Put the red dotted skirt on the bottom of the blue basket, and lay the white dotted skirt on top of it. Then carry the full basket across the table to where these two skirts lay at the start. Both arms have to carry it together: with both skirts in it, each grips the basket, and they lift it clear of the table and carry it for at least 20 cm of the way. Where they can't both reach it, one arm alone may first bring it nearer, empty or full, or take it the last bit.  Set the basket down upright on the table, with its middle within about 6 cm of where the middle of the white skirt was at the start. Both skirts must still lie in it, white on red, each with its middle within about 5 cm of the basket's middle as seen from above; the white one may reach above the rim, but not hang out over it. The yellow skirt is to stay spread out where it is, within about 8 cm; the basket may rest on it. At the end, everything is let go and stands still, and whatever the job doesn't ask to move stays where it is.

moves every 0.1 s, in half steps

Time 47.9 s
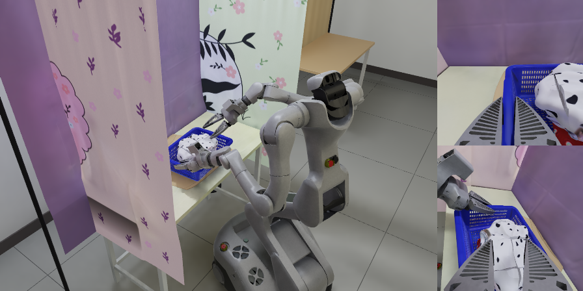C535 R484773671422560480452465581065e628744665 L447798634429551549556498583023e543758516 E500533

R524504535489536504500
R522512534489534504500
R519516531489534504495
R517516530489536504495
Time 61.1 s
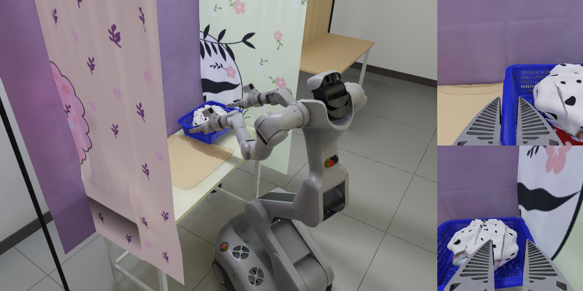C535 R517778758433546558566500575065e617755641 L460798720432551552560499580034e528746591 E500533

hold
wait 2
L511462488
L522426477500502500500
L534428453502504501516
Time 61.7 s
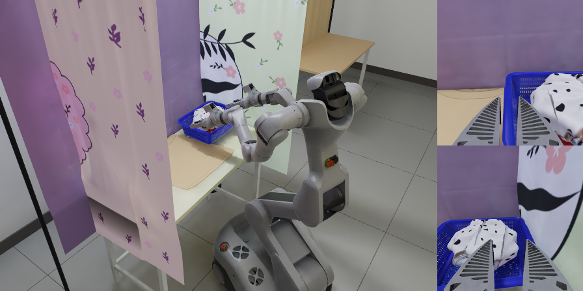C535 R517778758433546558566500575065e617755641 L463787718432550553561498579037e530749588 E500533

L539442434502502504516
L543458422502502504525
L542460419502500504518
L525484446499500502510e537524463
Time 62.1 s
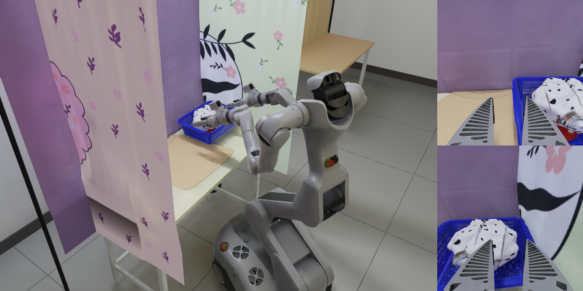C535 R517778758433546558566500575065e617755641 L470776705431546555562498579063e536756577 E500533

L511504478e524510488
L505508494
L501504496
L499502494
